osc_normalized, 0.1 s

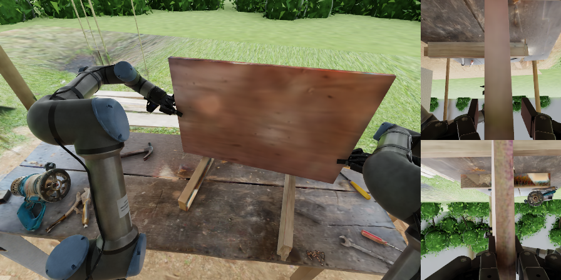R 553 -549 251, 12 96 -24, -99 12 -1, 19. L 640 159 334, -11 -89 -45, 99 -12 -1, 49. Camera -113 -142 844, 74 16 -65, 22 -98 0

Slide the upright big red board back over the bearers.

[-0.020, 0.002, -0.001, 0.001, -0.004, -0.012, 1.00, 0.005, 0.000, -0.015, -0.001, 0.000, -0.015, -0.09]
